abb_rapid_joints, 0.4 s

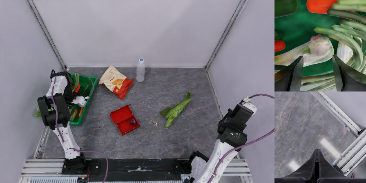R joints -37 43 65 -62 6 5, 146 -427 264, 55 -54 -64, -70 -72 0, 0. L joints 15 118 96 -76 -8 117, 354 450 80, -17 9 -98, -96 21 18, 46. Camera -160 16 981, 56 -2 -83, 0 -100 2
T_ROB_R: MoveAbsJ [-36.6,42.7,64.6,-62.2,5.6,5.2], vmax, fine, tool0;
T_ROB_R: g_MoveTo 0.0;
T_ROB_L: MoveAbsJ [15.4,117.7,95.9,-75.7,-7.9,116.5], vmax, fine, tool0;
T_ROB_L: g_MoveTo 45.9;

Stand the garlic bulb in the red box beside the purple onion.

T_ROB_L: MoveAbsJ [15.4,116.7,94.4,-74.6,-8.2,116.8], vmax, fine, tool0;
T_ROB_L: g_MoveTo 44.6;
